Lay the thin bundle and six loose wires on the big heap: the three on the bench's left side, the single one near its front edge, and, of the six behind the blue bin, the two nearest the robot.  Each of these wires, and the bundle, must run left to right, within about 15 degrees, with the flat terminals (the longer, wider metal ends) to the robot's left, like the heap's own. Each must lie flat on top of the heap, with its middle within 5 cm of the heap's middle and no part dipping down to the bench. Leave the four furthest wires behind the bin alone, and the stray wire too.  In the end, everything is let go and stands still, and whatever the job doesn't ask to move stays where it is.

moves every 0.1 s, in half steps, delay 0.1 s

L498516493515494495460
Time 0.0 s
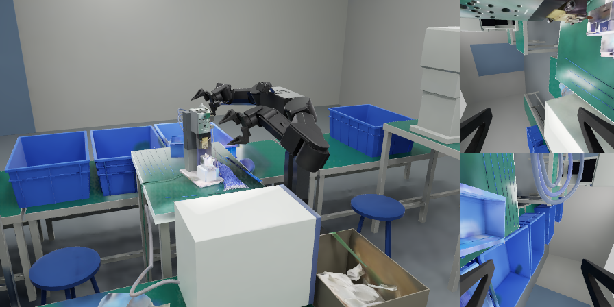C520 R456623764414538467465407487099e490617857 L496622650413537468535593513099e583617602

L496534488528488487460
L495546479532484482461
L494546476532482482482
L494546476532482482500e509490499
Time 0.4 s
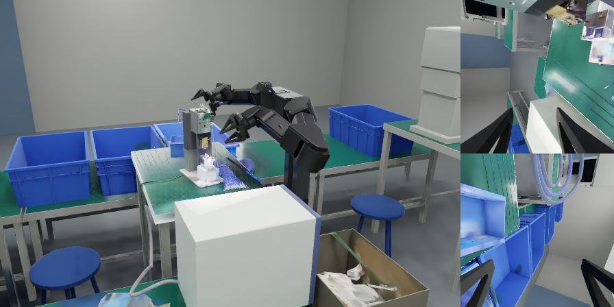C520 R456623764414538467465407487099e490617857 L495625649417546470538588530049e583618602

L494544476532482484500e509486499
L495546473529480481500
L492538476530480483500
L491544479530480483500
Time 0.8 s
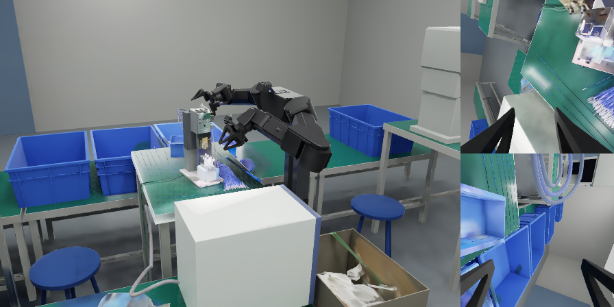C520 R456623764414538467465407487099e490617857 L494633645426562472541573555045e584617602

L489548483529478481500
L488554485529478479500e481494499
L484552492529480481500e475490499
L485542488524478481500
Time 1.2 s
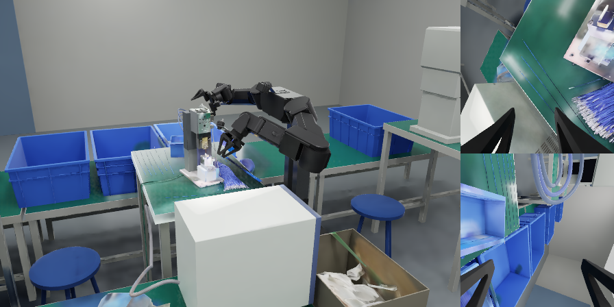C520 R456623764414538467465407487099e490617857 L493641640439575476537554575045e583618602

L481536487525478484500
L479542494524478481500
L483546489523476479500e463490501
L482548496525476479500e463484501
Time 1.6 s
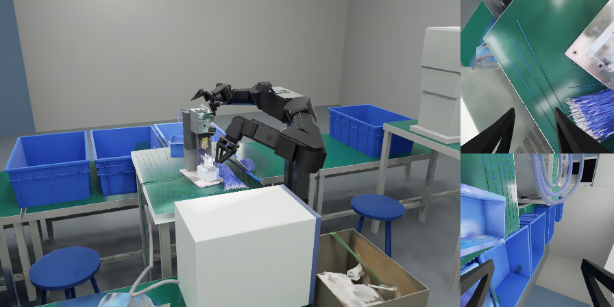C520 R456623764414538467465407487099e490617857 L491650636454587482526533591045e579618602

L482534485518474481500
L480534490520476480500
L481544495518476479500
L484546492517472478500e456486505
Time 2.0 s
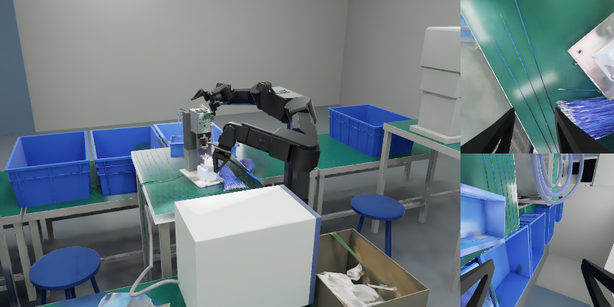C520 R456623764414538467465407487099e490617857 L489656633468594487513518598045e574617603

L487548495517472477500e453478506
L481532487510476480500
L481526495510480485500
L485528499508484484500
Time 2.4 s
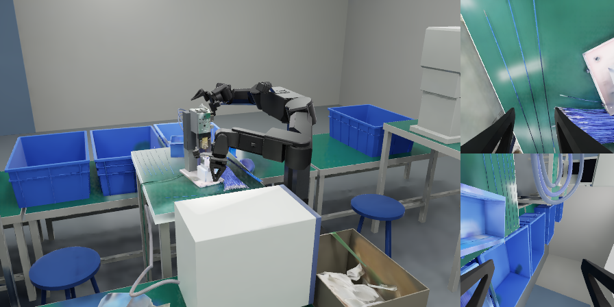C520 R456623764414538467465407487099e490617857 L487664630485599494492505600045e566614603

L490518503506492489500e473474505
L490516505505494493500e474466505
L491506495498494493500
L490512498503492493500
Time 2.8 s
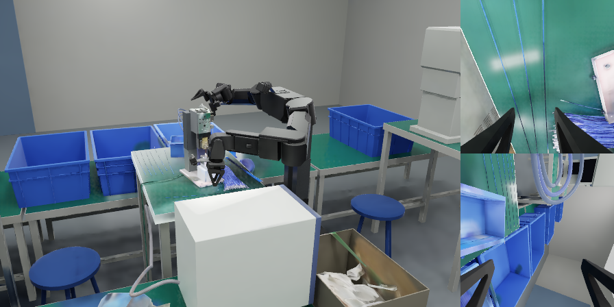C520 R456623764414538467465407487099e490617857 L487668630493600497485502599045e562612604

L492520505504492489500
L492520505504492489500e467476509
L492518505503494491500e469468508
L489500496
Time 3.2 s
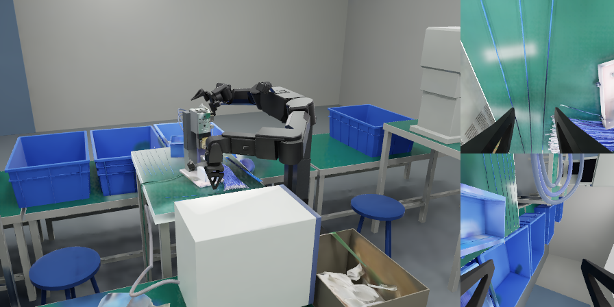C520 R456623764414538467465407487099e490617857 L487671629500600501476499597045e559610605

L488496504
L494502511
L494502511
L495502507
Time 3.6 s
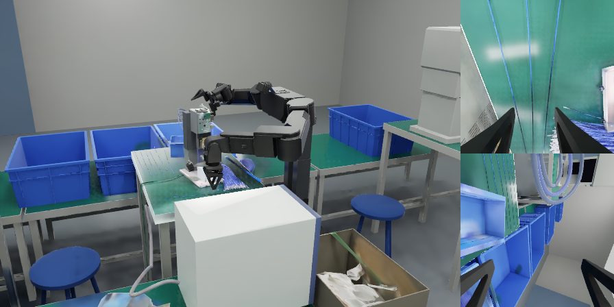C520 R456623764414538467465407487099e490617857 L486671628500600499475501597045e557608605

L497500503
hold
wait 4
L499518504
L498534506
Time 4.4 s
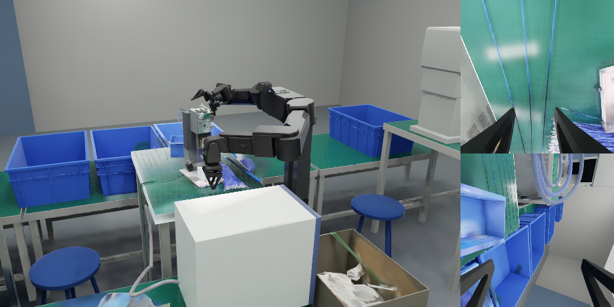C520 R456623764414538467465407487099e490617857 L485671629499600499476501597045e556608606

L504538508503502499500
L511544506e490496503
L512542502e490488503
L507526492495500496500
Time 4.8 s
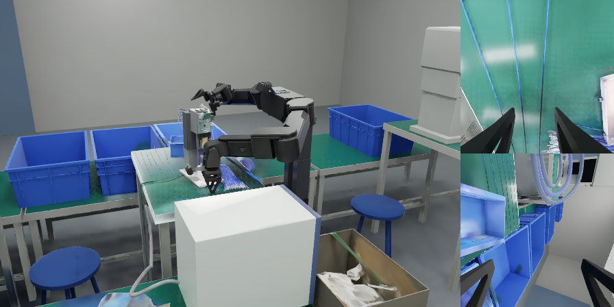C520 R456623764414538467465407487099e490617857 L485678630499600501476499597045e555608606

L497510497
L499510502
L503514499
L504518500e492490504
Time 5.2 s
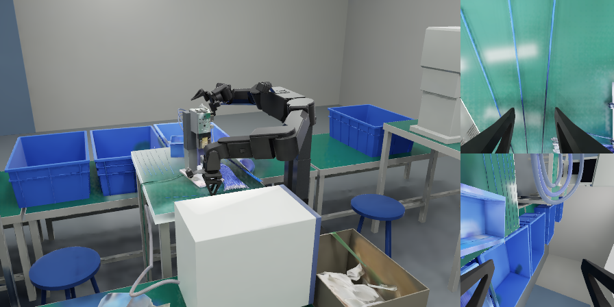C520 R456623764414538467465407487099e490617857 L484680630499600500476500597045e554607607

L504518500e490488503
L503510497
L500500500500500500500
L500500500500500500500
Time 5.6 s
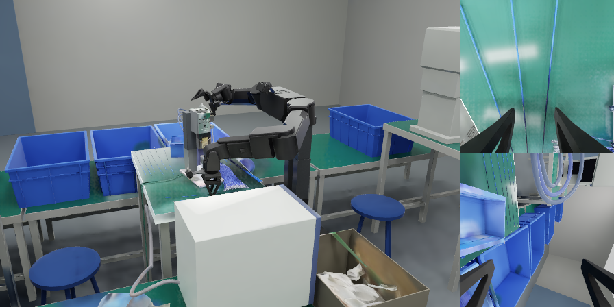C520 R456623764414538467465407487099e490617857 L484680629498600499476500597045e553607607

hold
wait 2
L502506501501500498500
L500506500501502498500
L500510500
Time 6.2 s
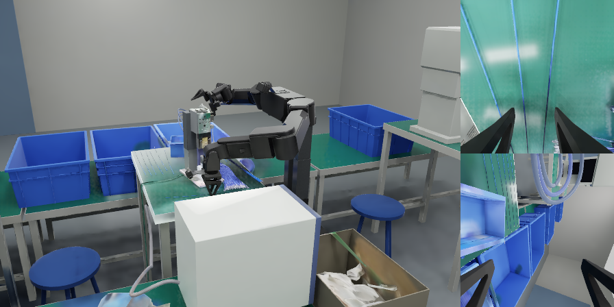C520 R456623764414538467465407487099e490617857 L484680629499600499476500597045e553607607

L501512503
L504514501e490490505
L504514501e490488505
L505508498
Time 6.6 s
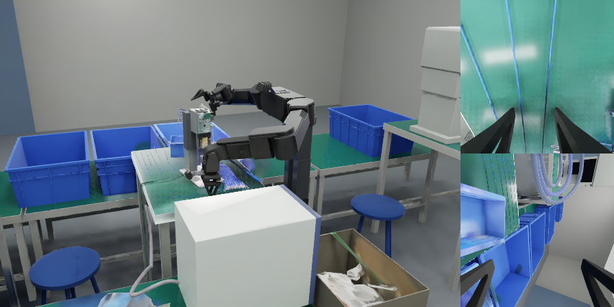C520 R456623764414538467465407487099e490617857 L483681630498600500476499597045e553607607

L503504499
L503504499
L503504499
L503504499
L503504499
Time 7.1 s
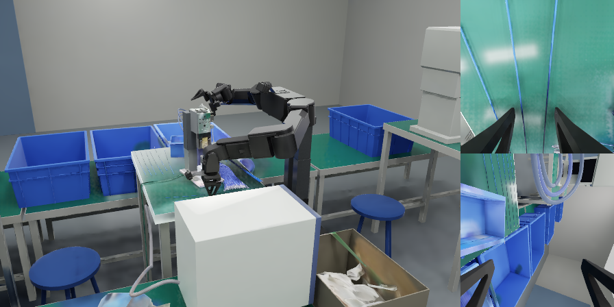C520 R456623764414538467465407487099e490617857 L483681630499600500477500597045e552606607

L503504499
L503504499
L503504499
L503504499
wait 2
L501500498500500500460
L501500498500500500460
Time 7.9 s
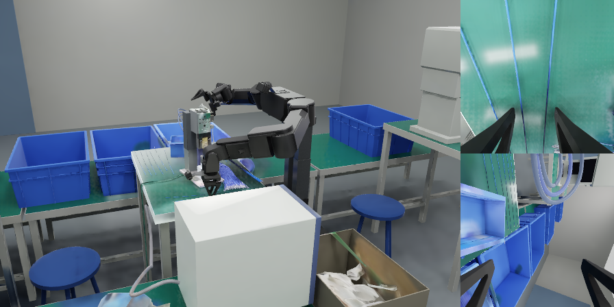C520 R456623764414538467465407487099e490617857 L483681629499600500477500597039e552605607

L503500499501498498468
L501496503501500498488
L501494503
L500494504e497484503
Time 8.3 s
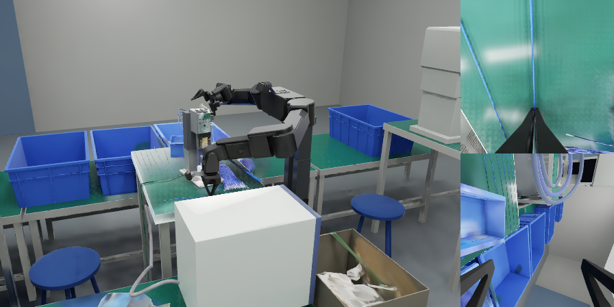C520 R456623764414538467465407487099e490617857 L483681629499600500477500597001e552605607

L500488504e497478503
L503480503
L504468506501504503499
L508458507500508504499
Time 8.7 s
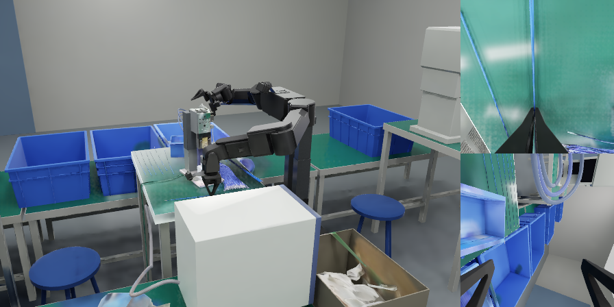C520 R456623764414538467465407487099e490617857 L484681629501600499476501597001e552603608

L519462507500512504499
L527472502500512504499
L531480497499508504499
L526480499499508504499e527476495
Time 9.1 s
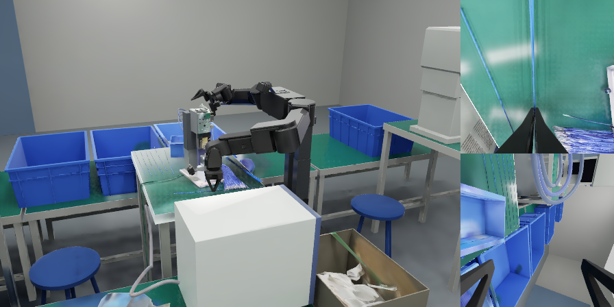C520 R456623764414538467465407487099e490617857 L487677630500600500483500599001e555600607

L518480503500508504499e523474496
L517478500500506504499
L520484499500506504499
L522484499499506502499
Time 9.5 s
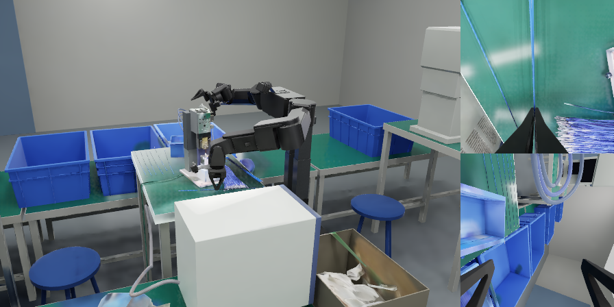C520 R456623764414538467465407487099e490617857 L490675631499600499488501599001e557597607

L513482499499506504499
L506484500
L505486498
L503488497
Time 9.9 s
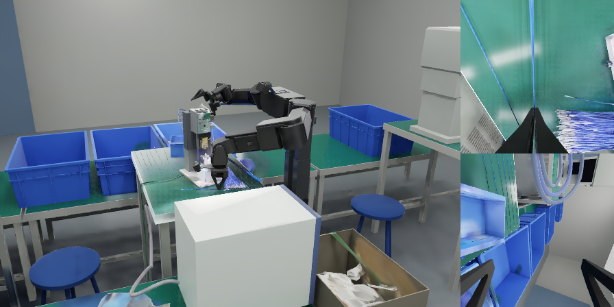C520 R456623764414538467465407487099e490617857 L492675631499600499491501600001e559597606

L503488497
L503488497
L501490498
L498492499
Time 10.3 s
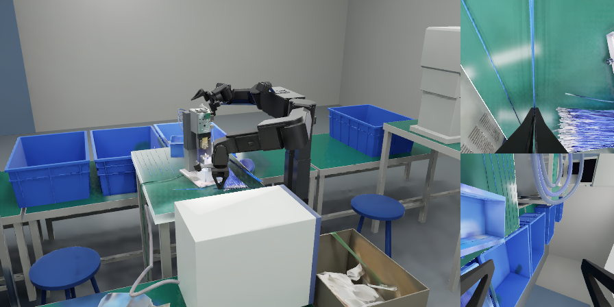C520 R456623764414538467465407487099e490617857 L493674631498600499491501600001e560597606

L500494500
hold
hold
hold
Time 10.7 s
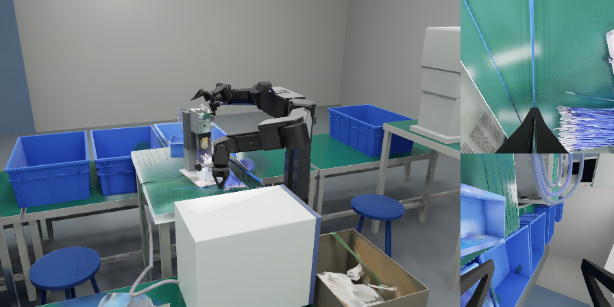C520 R456623764414538467465407487099e490617857 L493674631498600499491501600001e562597605

hold
L526490503497510507499
L553480507495522513499
L560482510498520510499
L559486513494520511499
L565486516491526514499
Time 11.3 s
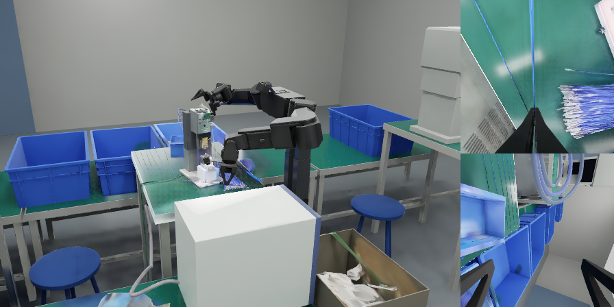C520 R456623764414538467465407487099e490617857 L500669630489599495502505600001e574596604

L562488517497520509499
L563492515495520509499
L563490519489528513499
L559492520495518509499
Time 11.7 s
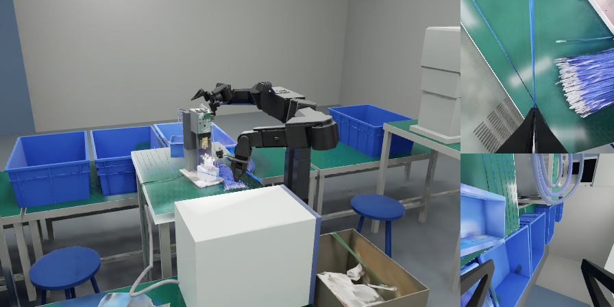C520 R456623764414538467465407487099e490617857 L511666632478597490519514597001e588596603

L560498522494520504499
L562496527489532507499
L555498525496520505499
L552504528496520500499
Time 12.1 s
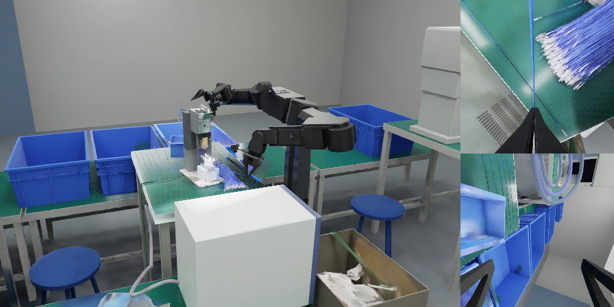C520 R456623764414538467465407487099e490617857 L522664635470594488534523591001e603599605

L547502539489534500499
L544504553491534497499
L530506556492532493499
L496508569493536491499
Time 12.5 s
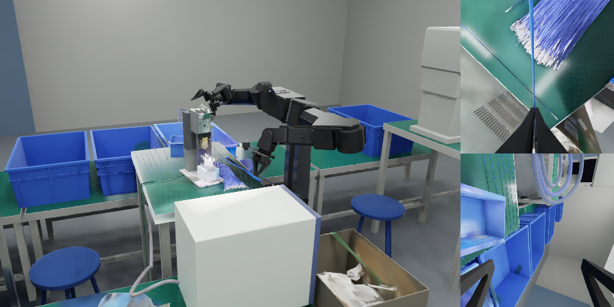C520 R456623764414538467465407487099e490617857 L530663641467593486550530581001e609600607

L474510576493534489499
L467512571494532487499
L470516568496526488499
L467516567498520489499
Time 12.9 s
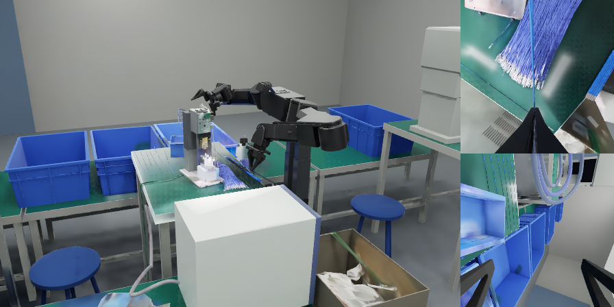C520 R456623764414538467465407487099e490617857 L525662652467593487565532569001e594597604

L463516571498524489499
L476514553499518491499
L474516548498514493499
L463514553496514494499
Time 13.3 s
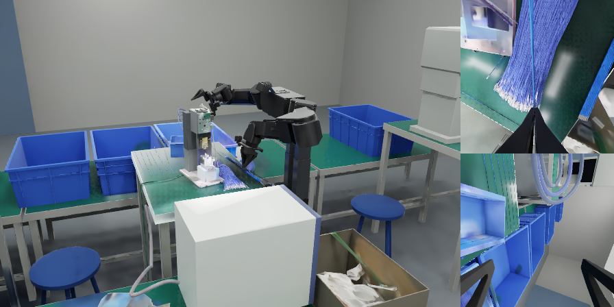C520 R456623764414538467465407487099e490617857 L517663664469594488574532560001e569594605

L451514569496522494499
L465512549497516497499
L466520541497512497499
L459528547496514494499
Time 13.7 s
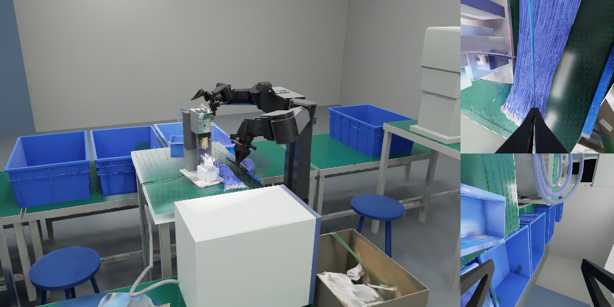C520 R456623764414538467465407487099e490617857 L510664673469594488580533551001e550593610

L449530558496518494499e391498553
L462524544497512497499e422494543
L470526523496508494499
L470528517496508494499
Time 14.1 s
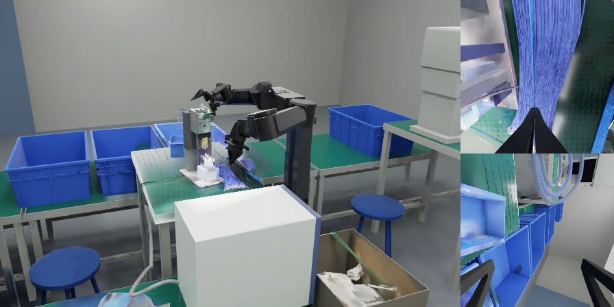C520 R456623764414538467465407487099e490617857 L503667681468594489584533543001e537593616

L468528516497506497499
L477528517498508495499
L484528513498506495499
L489528513498504495499
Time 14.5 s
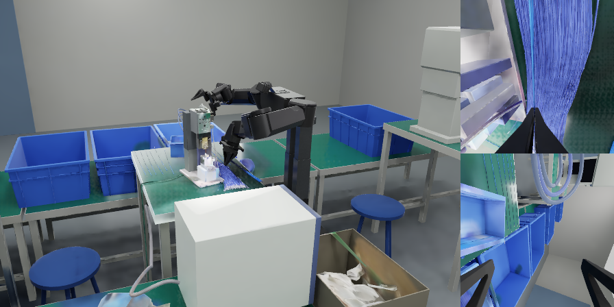C520 R456623764414538467465407487099e490617857 L496669683468594489586534538001e532592619

L493528514498504493499
L494526515498506493499
L493526514500504494499
L495526513500504494499
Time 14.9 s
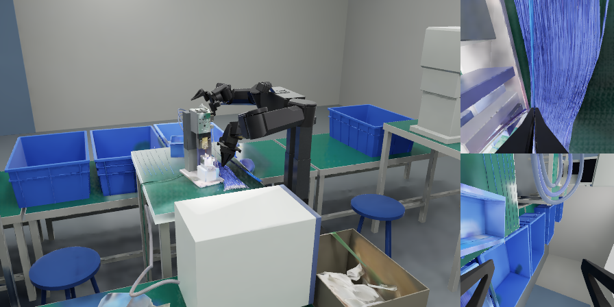C520 R456623764414538467465407487099e490617857 L494671684468594489587534536001e529593621

L498524510500504494499
L503522510500502494499
L505520508
L505520508
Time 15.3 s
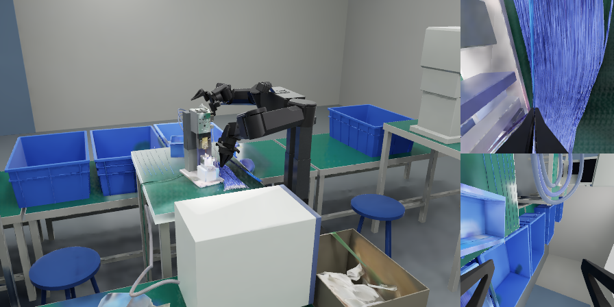C520 R456623764414538467465407487099e490617857 L492672685468594489588534534001e528593622

L507520509
L506518507
L506514507
L501506503
L501504503
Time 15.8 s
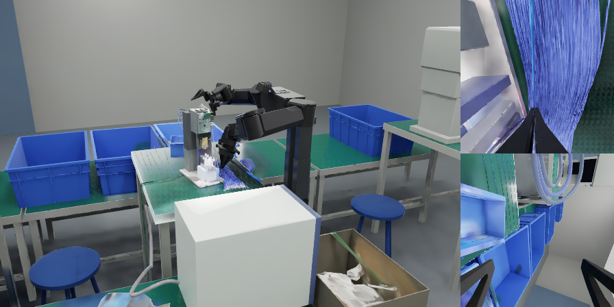C520 R456623764414538467465407487099e490617857 L493674686470595489588532534001e527594623

hold
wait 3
L506504502
L511506504
L515508506
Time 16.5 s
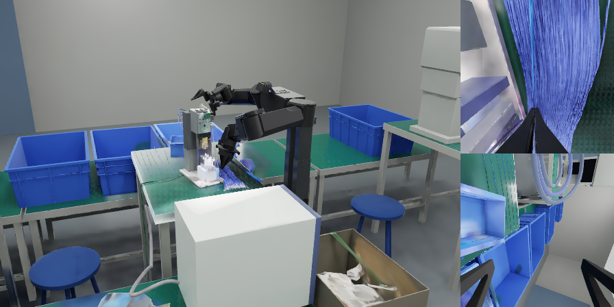C520 R456623764414538467465407487099e490617857 L493675686470595489588532535001e526595623

L513504505
L511502504
L509500503
L507500503
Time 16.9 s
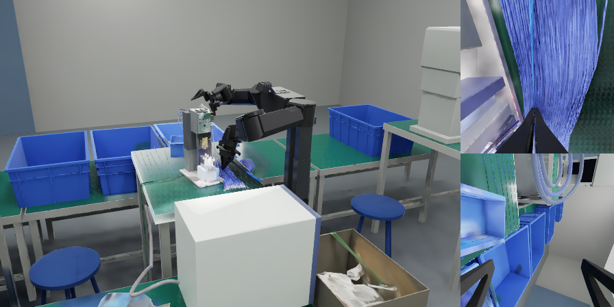C520 R456623764414538467465407487099e490617857 L494675686470595489588532535001e526596623

L507500503
L507500503
L506500502
L504502501
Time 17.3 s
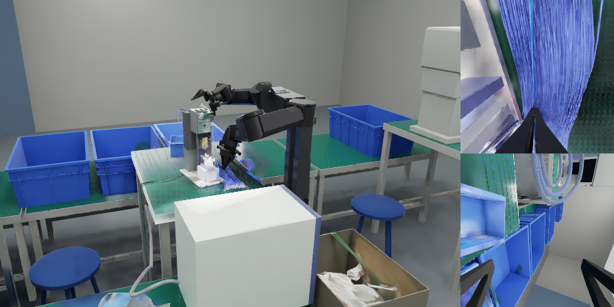C520 R456623764414538467465407487099e490617857 L495675686470595489588532534001e526596623

hold
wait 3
L500496500497500501514
L500494500497500501510
L499484502500500500507
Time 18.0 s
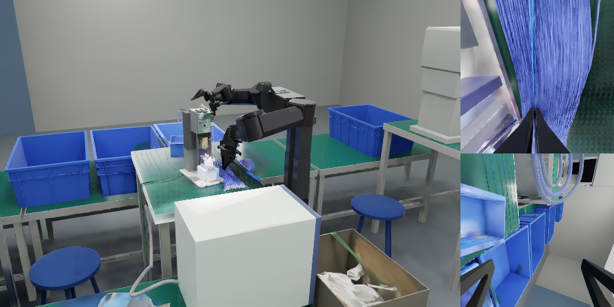C520 R456623764414538467465407487099e490617857 L495675686470595489588532535007e526596623

L499472502
L521460491503488503500
L540452479507476511500
L541456477508478512500
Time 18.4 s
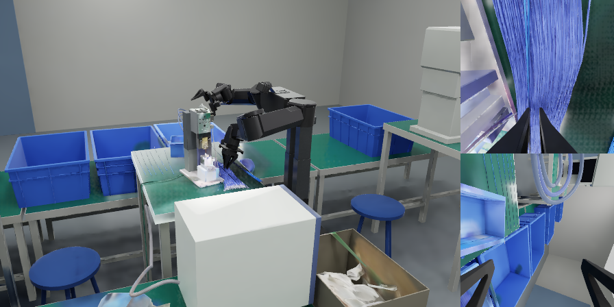C520 R456623764414538467465407487099e490617857 L499673686472595487587530539010e527595622

L537462463509474510500
L531464452511466511500e574484457
L532472437514460509500e594488449
L527478433512460507500
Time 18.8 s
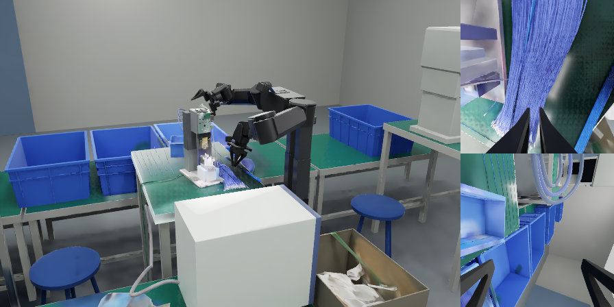C520 R456623764414538467465407487099e490617857 L508669679471595489575530558010e539596615

L523488427511458504500
L516490427511458504500
L510492427514458503500
L502492426514458503500
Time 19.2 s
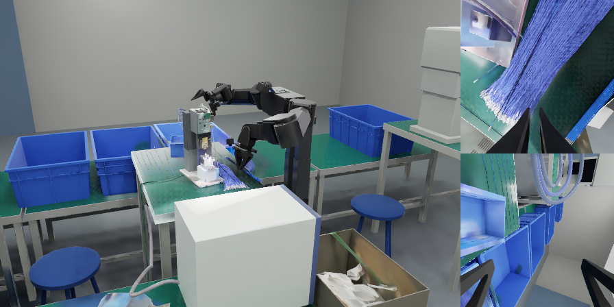C520 R456623764414538467465407487099e490617857 L514668667474596490558524578010e557596607

L484488422512456502500
L474488422511454500500
L464486420508454501500
L459488421508456501500
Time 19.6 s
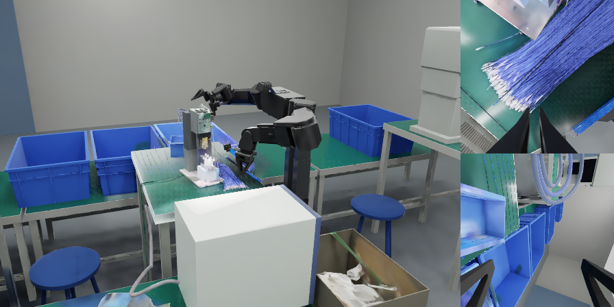C520 R456623764414538467465407487099e490617857 L515669656482598493536513592010e570597604

L459488421509454499500
L458488418507454498500
L458490418505454498500
L462492420506454496500
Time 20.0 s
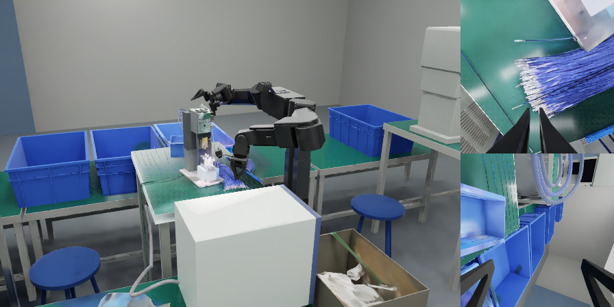C520 R456623764414538467465407487099e490617857 L510670646488599495514506599010e574597603

L472490445504470501500
L473492452502474501500
L477496457503474497500
L474496450503472497500
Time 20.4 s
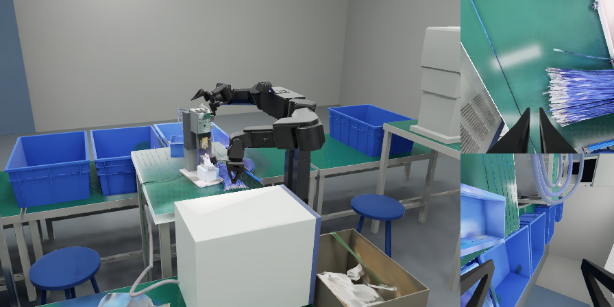C520 R456623764414538467465407487099e490617857 L507670635494600497491503600010e574597603

L478494468502482501500e492486504
L479492475501486503500e490484503
L482488474500486500500
L475484469499484502500
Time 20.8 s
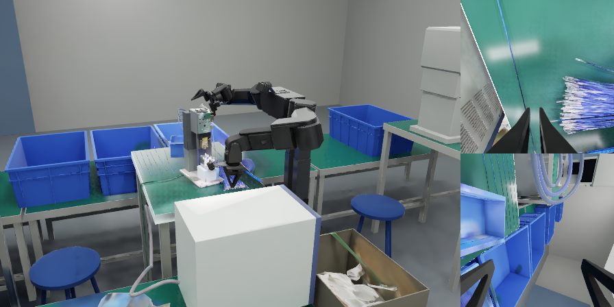C520 R456623764414538467465407487099e490617857 L505672630498600499479501598010e572597604

L478486473499486502500
L481486478499488502500
L481486478499488502500
L481486478501488503500
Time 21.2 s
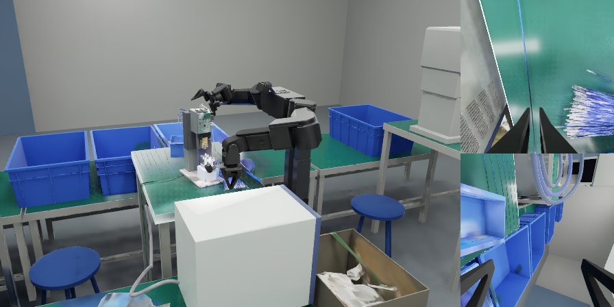C520 R456623764414538467465407487099e490617857 L504672627500600499472501596010e571596604

L482486480501490503500
L486486486499494504500e495484502
L486486491e497484503
L486482491
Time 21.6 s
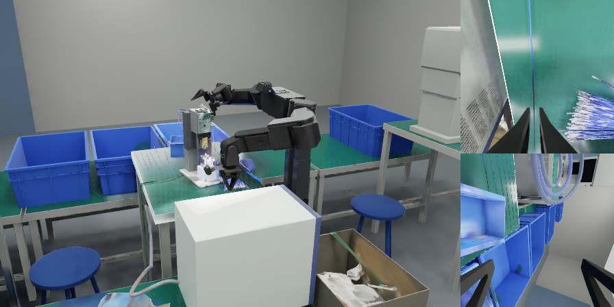C520 R456623764414538467465407487099e490617857 L503673625502600500468500595010e570596604

L486482493498498506500
L486482493
L488484493
L491490495
